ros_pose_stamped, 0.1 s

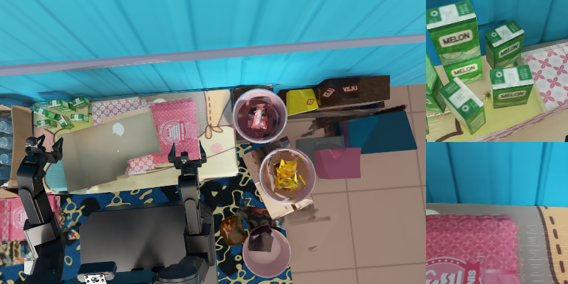R 447 -227 171, 94 1 -34, 2 -100 3, 99. L 509 300 188, 80 -19 -57, -23 -97 1, 70. Camera 342 -328 1377, 9 0 -100, -8 -100 -1
right_pose: {position: {x: 0.4469, y: -0.2272, z: 0.1715}, orientation: {x: 0.818, y: 0.014, z: 0.575, w: 0.006}}
right_gripper: {position: 0.0990}
left_pose: {position: {x: 0.5087, y: 0.2997, z: 0.1879}, orientation: {x: 0.880, y: -0.099, z: 0.460, w: 0.058}}
left_gripper: {position: 0.0701}

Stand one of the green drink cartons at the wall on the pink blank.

left_pose: {position: {x: 0.5257, y: 0.3265, z: 0.1917}, orientation: {x: 0.891, y: -0.107, z: 0.437, w: 0.057}}
left_gripper: {position: 0.0715}
